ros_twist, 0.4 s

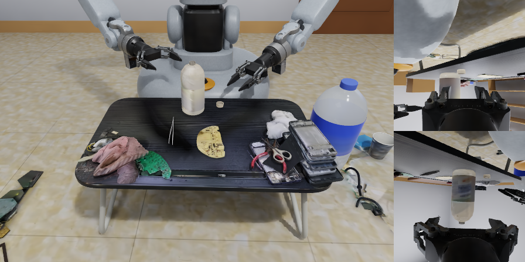R 302 -103 382, 70 71 -6, -71 70 -1, 101. L 308 107 313, 65 -70 -30, 74 67 1, 49. Camera 1103 11 716, -80 -3 -59, -3 100 -1

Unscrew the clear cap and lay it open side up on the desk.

right_twist: {linear: {x: 0.000, y: 0.000, z: 0.000}, angular: {x: 0.00, y: 0.00, z: 0.00}}
right_gripper: {position: 0.102}
left_twist: {linear: {x: -0.042, y: 0.044, z: 0.094}, angular: {x: 0.00, y: 0.00, z: 0.00}}
left_gripper: {position: 0.050}
